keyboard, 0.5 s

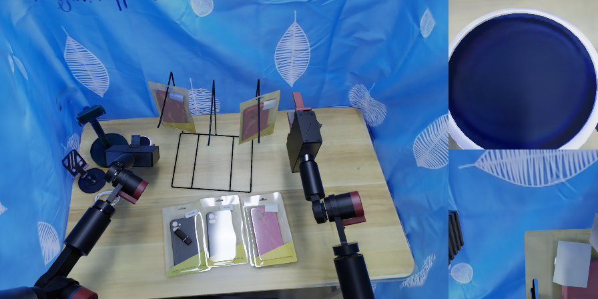R 183 711 553, -7 3 100, -1 100 -3, 70. L -270 965 583, 2 72 69, 100 0 -3, 62. Camera 1005, 0 86 51, 100 0 0

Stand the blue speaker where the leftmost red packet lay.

R> x1 L> r5 s1 x8
